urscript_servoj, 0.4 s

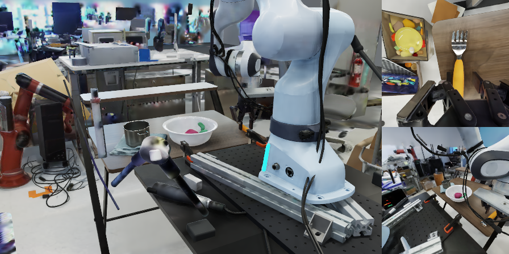R joints 6 42 -25 -119 39 153 -42, 510 -208 24, -2 1 -100, 13 99 1, 43. Camera -597 546 493, 86 -39 -33, -41 -91 0
servoj([0.1009, 0.7412, -0.4301, -2.0768, 0.6858, 2.6716, -0.7280])
rq_move(129)

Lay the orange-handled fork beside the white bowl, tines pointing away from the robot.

servoj([0.0779, 0.7652, -0.4049, -2.0616, 0.7111, 2.7100, -0.7586])
rq_move(131)
